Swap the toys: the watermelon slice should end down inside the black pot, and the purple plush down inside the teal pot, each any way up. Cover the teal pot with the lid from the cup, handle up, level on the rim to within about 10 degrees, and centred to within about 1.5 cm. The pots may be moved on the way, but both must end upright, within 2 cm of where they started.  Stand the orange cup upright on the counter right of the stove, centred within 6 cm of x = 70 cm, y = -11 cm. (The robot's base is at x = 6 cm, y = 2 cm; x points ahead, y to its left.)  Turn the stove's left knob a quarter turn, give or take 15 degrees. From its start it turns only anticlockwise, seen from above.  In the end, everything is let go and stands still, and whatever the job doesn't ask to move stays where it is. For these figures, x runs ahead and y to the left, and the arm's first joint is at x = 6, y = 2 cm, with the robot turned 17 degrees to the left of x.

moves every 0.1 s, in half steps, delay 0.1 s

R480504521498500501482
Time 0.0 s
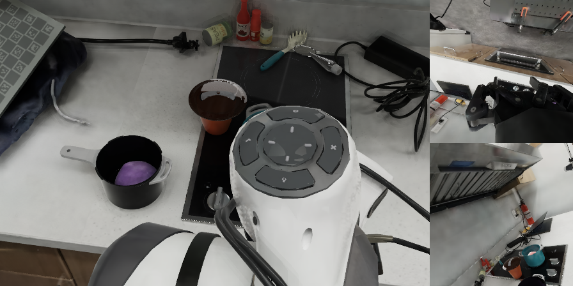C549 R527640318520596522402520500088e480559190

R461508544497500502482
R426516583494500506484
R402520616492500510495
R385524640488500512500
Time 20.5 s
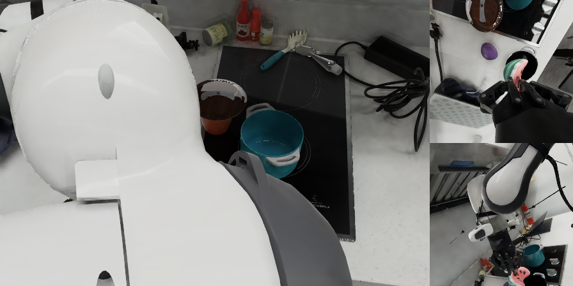C549 R458655394497599510517511402014e488558275

R514484489
R512486488
R508490490
R503494494
hold
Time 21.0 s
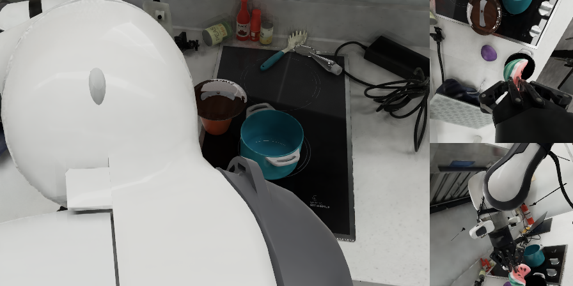C549 R459653393499599511517511402014e488557273

hold
R498504504
R498504504
R498502504
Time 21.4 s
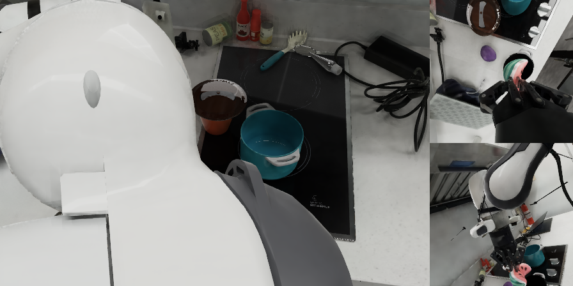C549 R460653393499599511516511402014e488557273

R498502504
R498502504
R498502504
R498502504
R498502504
R503522505
R509542507
R509562504
R508572502
R504576500
R502574499
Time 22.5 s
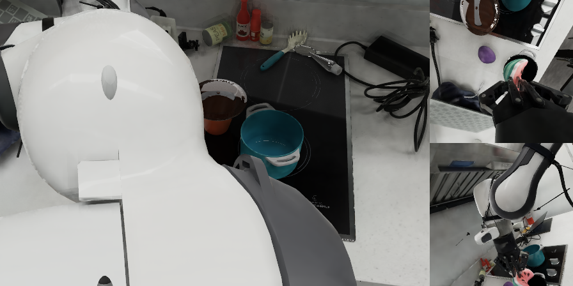C549 R460661393498599511516511402014e488558275

R502572499
R500572500
R501564497
R501558495
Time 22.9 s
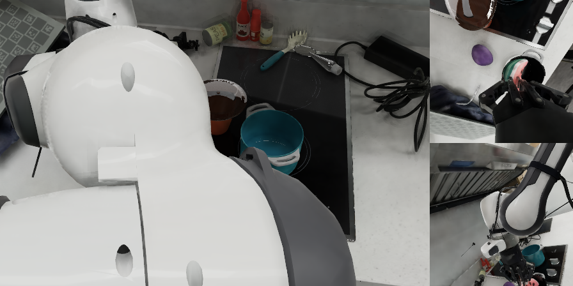C549 R461673393497599511517511402014e489561279

R503548489
R505540485
R505524488
R504512491
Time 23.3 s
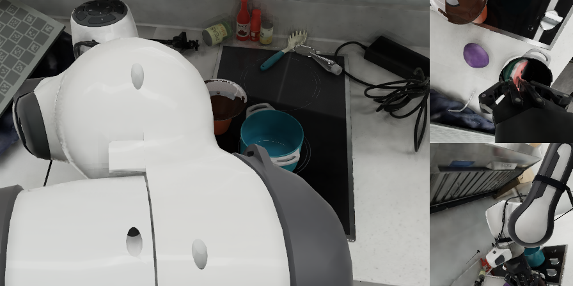C549 R461680392497599511517511402014e489562281

R502504496
hold
R502500496501502497532
R502500496501502497532
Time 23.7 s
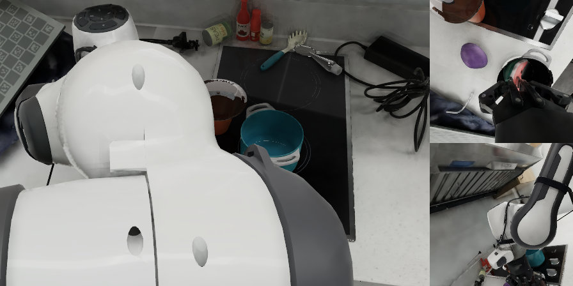C549 R461680392497599511517511402014e490562281

R502500496501502497531
R502500496500500500522
R502498496500500500513
hold
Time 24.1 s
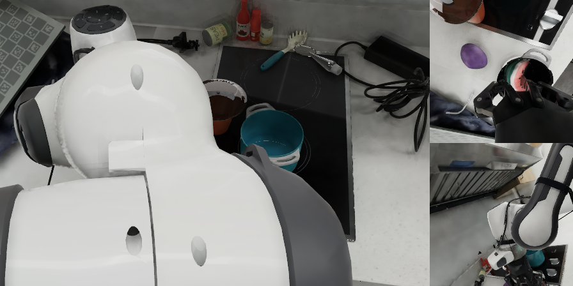C549 R461681391498599511516511402045e489562281

R501496497
R502496499
R501496497
R501496497
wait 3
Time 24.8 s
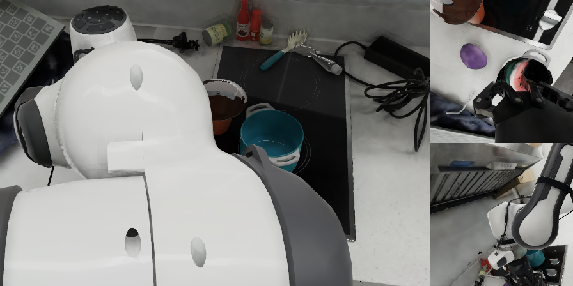C549 R461680391498599511516511402045e489562281

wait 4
R500480496
R501460490
R500440488
R499428487
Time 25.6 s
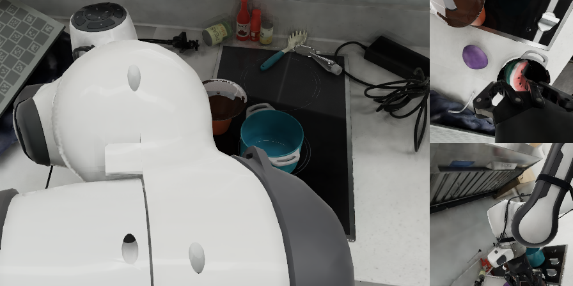C549 R462677392498599513515513402045e489561279

R498420485
R499416487495498499500
R504432511490498499500
R508450537488498500500
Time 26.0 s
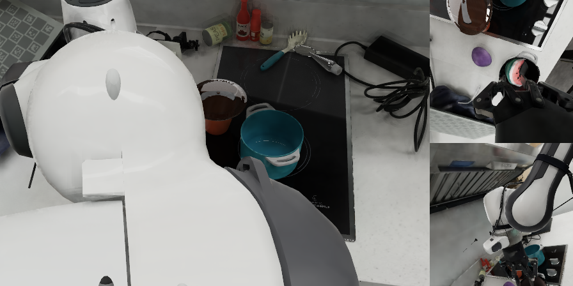C549 R462665391499599514515514402045e489558275

R518476589484496500540
R526500634480496502540
R531520658479496501538
R534534668478498499528
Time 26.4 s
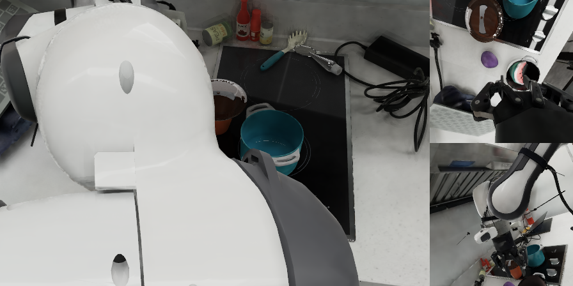C549 R466659402499600509515509402066e489564282

R526540643481498500519
R516536618486498499510
R508524581490498499500
R503514549492498498500
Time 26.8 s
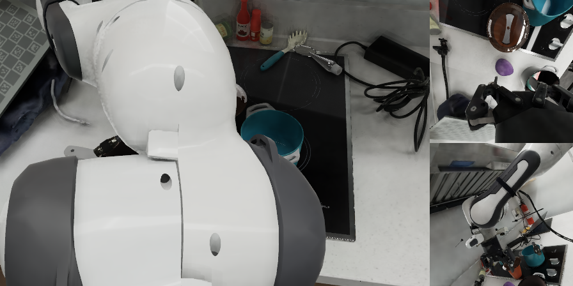C549 R470662417499600503515503401085e490577297

R502510527494498497500
R502508515495498496500
R503508510494496494500
R506510506494496494500
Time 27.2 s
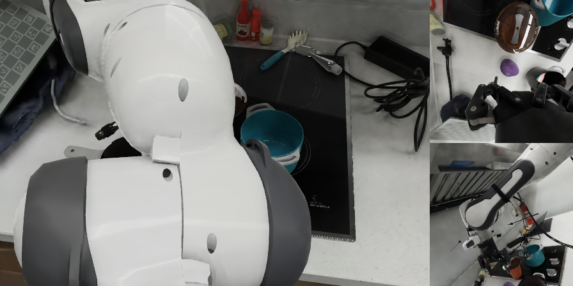C549 R469663421498600502515502401085e489583301

R505508509
R504502511
R504494511
R504490507
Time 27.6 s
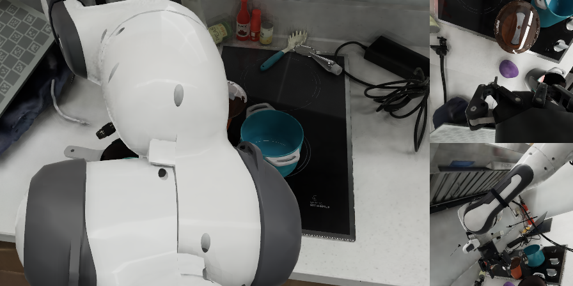C549 R470665421500600499517499401085e488586303

R502488503
R500492500
hold
R498502497
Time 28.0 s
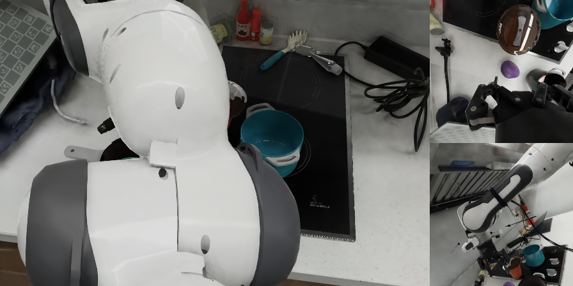C549 R470664422500600500517500401085e488587304

R500502496
R500502496
R500502496
R500502496
R500502496
R500502496
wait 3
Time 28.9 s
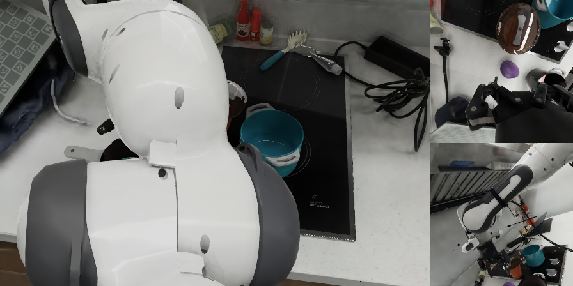C549 R470665422500600499517499401085e488587304

R502496499
R500496500
R501522502
R502546503
R502574503
R501592506
R501588509
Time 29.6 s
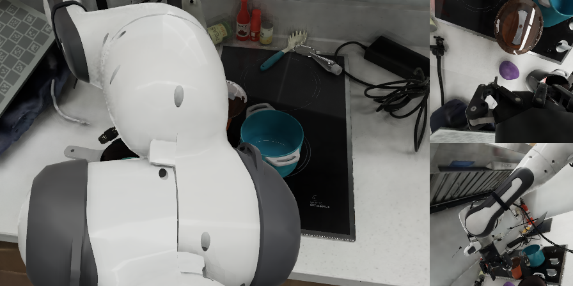C549 R470670421501600499517498402085e489587304

R502578511
R501550513
R499528514
R500512516
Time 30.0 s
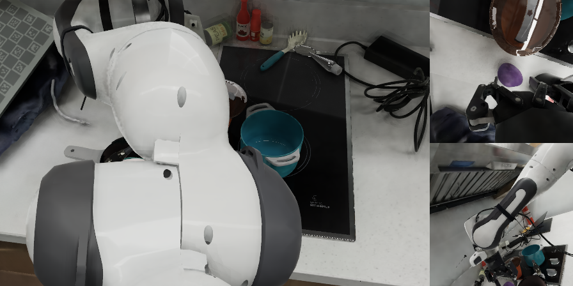C549 R470680420501600498518498402085e489589305

R500506516
R500506516
R499506514
R498506513
